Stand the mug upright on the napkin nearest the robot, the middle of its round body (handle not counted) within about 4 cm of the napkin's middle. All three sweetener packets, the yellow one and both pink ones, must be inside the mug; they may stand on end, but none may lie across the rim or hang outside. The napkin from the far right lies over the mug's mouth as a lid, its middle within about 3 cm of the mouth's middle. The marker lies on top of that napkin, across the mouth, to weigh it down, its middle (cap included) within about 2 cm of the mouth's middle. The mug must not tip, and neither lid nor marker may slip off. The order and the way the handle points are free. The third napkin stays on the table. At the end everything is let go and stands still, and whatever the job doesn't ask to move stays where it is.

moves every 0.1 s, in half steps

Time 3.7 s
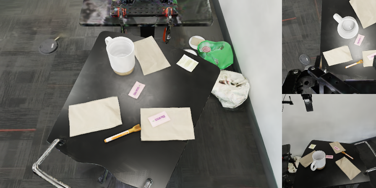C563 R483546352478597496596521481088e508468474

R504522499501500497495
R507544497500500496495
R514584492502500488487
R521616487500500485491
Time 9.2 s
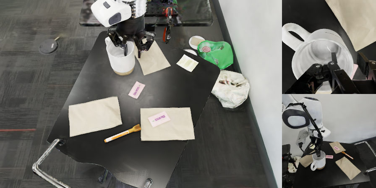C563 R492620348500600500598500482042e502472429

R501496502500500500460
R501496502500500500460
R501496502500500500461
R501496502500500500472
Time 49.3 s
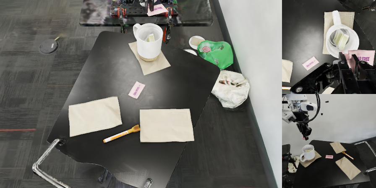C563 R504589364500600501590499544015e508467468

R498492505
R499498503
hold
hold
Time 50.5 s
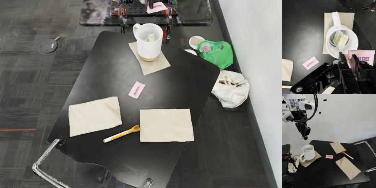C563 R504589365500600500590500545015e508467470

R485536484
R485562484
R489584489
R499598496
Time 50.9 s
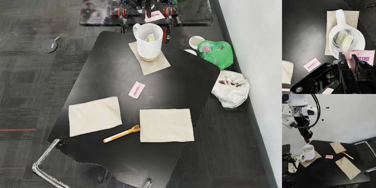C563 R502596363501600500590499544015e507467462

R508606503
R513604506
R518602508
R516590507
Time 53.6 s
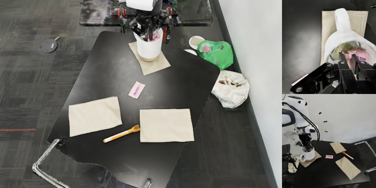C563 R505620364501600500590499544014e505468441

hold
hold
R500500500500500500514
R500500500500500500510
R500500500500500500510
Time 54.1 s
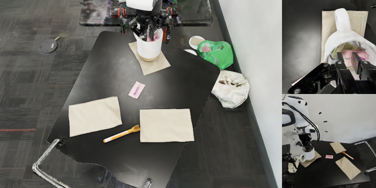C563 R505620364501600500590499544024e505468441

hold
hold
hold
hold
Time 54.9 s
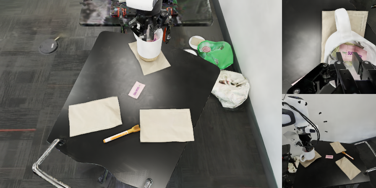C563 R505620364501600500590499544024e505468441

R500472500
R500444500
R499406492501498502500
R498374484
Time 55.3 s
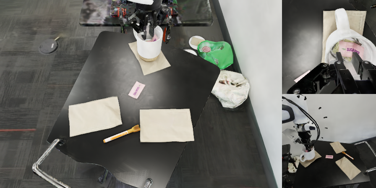C563 R505613363500600500590500544024e506467446

R488398438500476500500
R481434398500456500500
R473492367504440499500
R470542348508432499500
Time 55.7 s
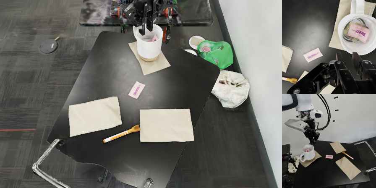C563 R502600351499600495579504561024e506467450

R473596356510430498505
R478636369511430500505
R485642396510440498500
R489634418506452500500
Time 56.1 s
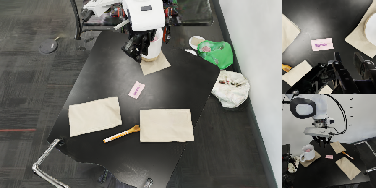C563 R499613337500600499555501583030e503472428

R492596443504470499500
R493558460502482499500
R495530472501490497500
R496514478499494498500
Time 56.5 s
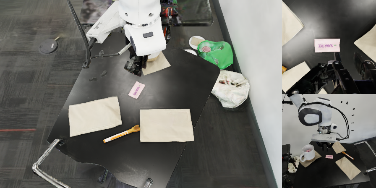C563 R498621333499600500547500588030e502477418

R497510482
R499512486
R499514487
R501514491
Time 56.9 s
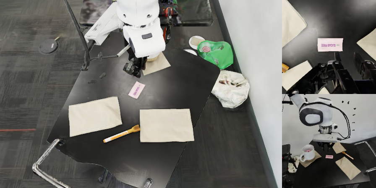C563 R498621331500600500546500589030e501477417

R502512495
R503508497
hold
hold
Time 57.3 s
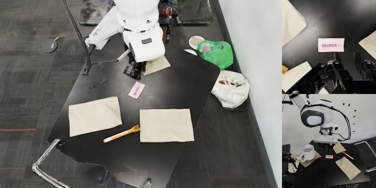C563 R498623330500600500546499589030e501479415

R500496500
R501496502
R501496502
R501496502
R501496502
R501496502
R501496502
R501496504
R501522502
R500548500
R500576500
R498602501
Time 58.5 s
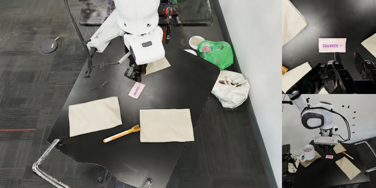C563 R498627330500600499546500589030e500480413

R498600505
R496586506
R494558502
R492532497
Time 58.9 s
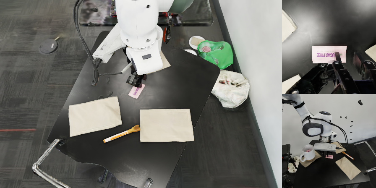C563 R499638332501600500546499589030e499485406

R493516492
R493508492
R493508494
R493510499
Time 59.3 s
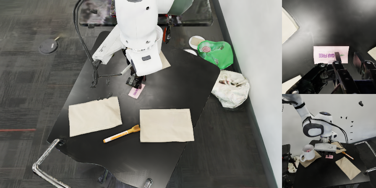C563 R498639331501600500546500589030e499486406

R496510500
R500508500
R502504499
hold
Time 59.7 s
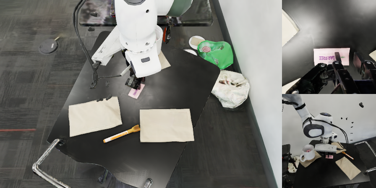C563 R498640331500600500546500589030e499486405

hold
hold
R502500499500500500471
R502500499500500500471
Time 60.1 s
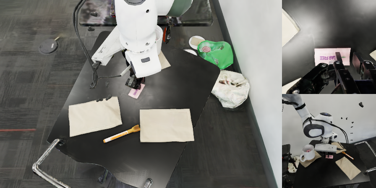C563 R498639331500600500546500589022e499486405

R503502501500500500473
R501502504502500499483
R500502504502500499486
R500502504502500499486
R500502504500500500486
R500502504
R500502504
R500502504
R500502504
R501478504
R501454504
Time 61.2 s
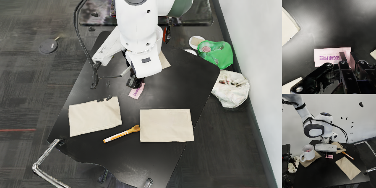C563 R498639330500600500546500589014e499486405

R501416504
R500380506
R503346512502510499490
R506326519502520499490
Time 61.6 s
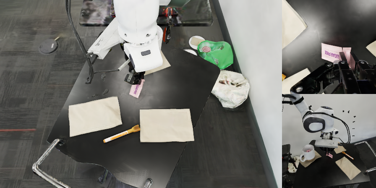C563 R497631329500600500546500589014e500482410

R511316532499532498490
R515314543499538498490
R523326568499546498490
R528336588499550498490
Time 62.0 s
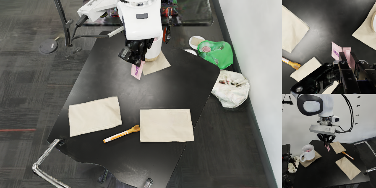C563 R498606332499600500564500577014e503472428

R538370618499552498490
R544398644499554498490
R548430658499550498490
R548450664499546498490
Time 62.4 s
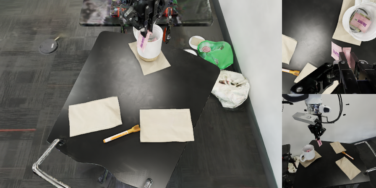C563 R504593347500600501581500558014e506467449

R539462642497538499490
R531468621497530499490
R517472581498520501490
R510476552498512501490
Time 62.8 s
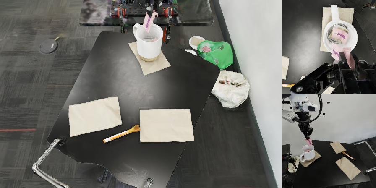C563 R508591362500600501589500546014e508467465

R506480530497506499490
R505482517
R505484513
R504484511
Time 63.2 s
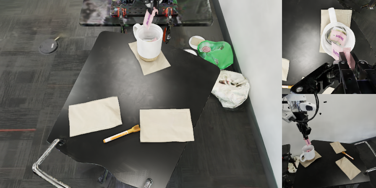C563 R508590364500600500589500545014e508467468

R504484511
R502488510
R500492506
R497498503
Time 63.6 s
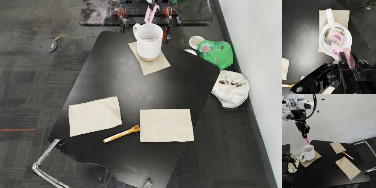C563 R509588365500600500590500544014e509467471

hold
R497504499
R497504497
R499502496
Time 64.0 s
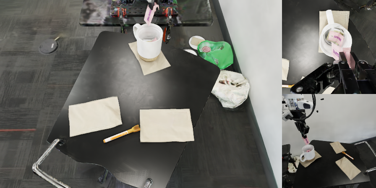C563 R509588365500600500590500544014e509468472

R499502496
R500502496
R500502496
R500502496
R500502496
R502522495
R503540492
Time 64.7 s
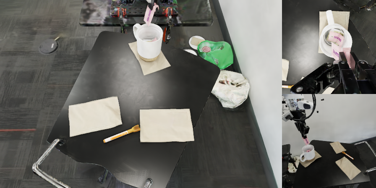C563 R509589366500600500590500544014e509467470

R503566492
R501588491
R497602493
R493608494
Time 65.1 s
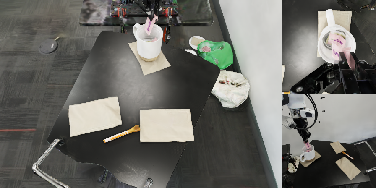C563 R509600365501600501590499545013e508467462

R491606495
R491604495
R494592496
R495582498
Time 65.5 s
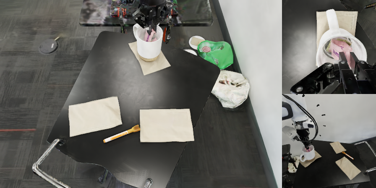C563 R508613366501600501590498544013e507467449

R497556497
R496532495
R496514495
R497504493495498504490
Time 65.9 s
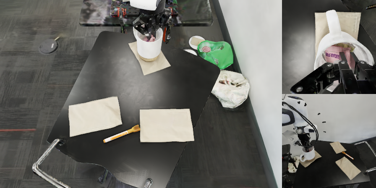C563 R508620366502600502590498544013e506468442

R497500493495498504490
R497498493
R498500494
hold
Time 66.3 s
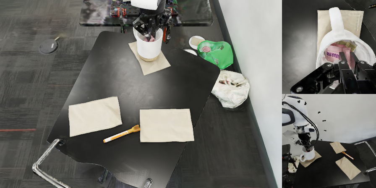C563 R508619365500600500589500545013e506468442

hold
hold
R500502504
hold
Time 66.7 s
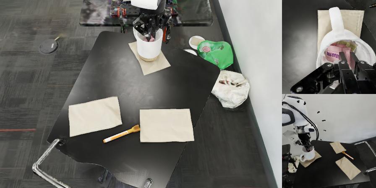C563 R507620365500600500590500545013e506468442

hold
hold
hold
hold
R500500500500500500514
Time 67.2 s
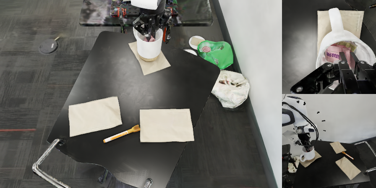C563 R507620365500600500590500545013e506468442

R500500500500500500511
R500500500500500500511
R500500500500500500510
hold
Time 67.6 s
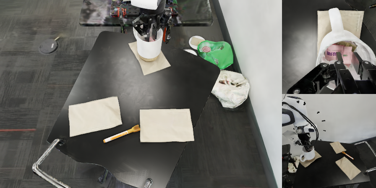C563 R507620365500600500590500545025e506468442

hold
hold
hold
hold
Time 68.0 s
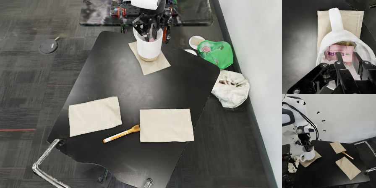C563 R507620365500600500590500545025e506468442

hold
hold
R500472500
R500444500
R496402489
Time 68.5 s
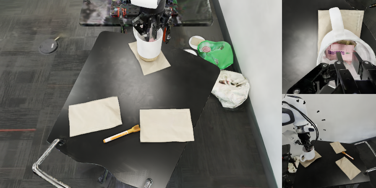C563 R507618365500600500590500545025e506468444

R490364480502502499500
R471382438500508500500
R454416400499512498500
R439462374503516497500
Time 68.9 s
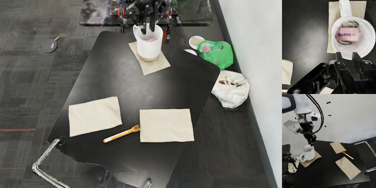C563 R504603357499600497591503542025e507467453

R430500358507516497500
R428526346509516496500
R429540339512516497500
R433558342512518497500
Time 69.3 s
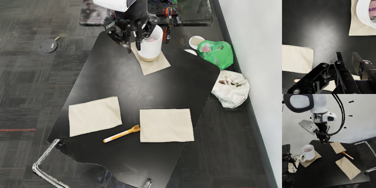C563 R492603335499600496594502533025e502470434

R435572343510518498500
R440590356510516498505
R447604366508516499505
R456598390508514499500
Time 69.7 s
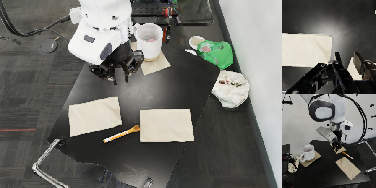C563 R483614316500600498597501525030e497480414

R465584406506510500500
R479554435504506500500
R489526457
R497506475
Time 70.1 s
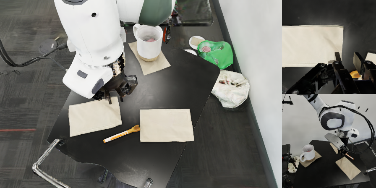C563 R480624308500600499598500521030e494489403

R499494487
R500492494
R501494497
hold
